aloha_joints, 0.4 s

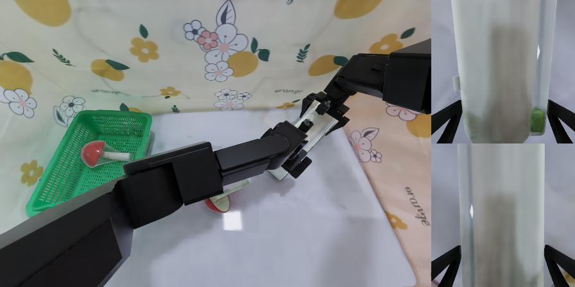R joints -68 26 110 -34 39 44 -65, 612 -312 73, -26 28 -92, 74 67 -1, 99. L joints 37 8 -75 70 35 24 -74, 481 -170 73, 17 -18 -97, -73 -68 0, 99. Torso joints 37. Base. Camera 220 24 610, 51 1 -86, 0 -100 -1
[0.651, 0.141, -1.317, 1.215, 0.604, 0.421, -1.285, 0.99, -1.192, 0.459, 1.919, -0.599, 0.676, 0.768, -1.128, 0.99, 0.037, 0.000, 0.000, 0.000]

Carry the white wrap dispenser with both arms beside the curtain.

[0.732, 0.141, -1.313, 1.298, 0.664, 0.493, -1.385, 1.00, -1.300, 0.524, 1.925, -0.723, 0.676, 0.844, -1.152, 1.00, 0.037, 0.000, 0.000, 0.000]
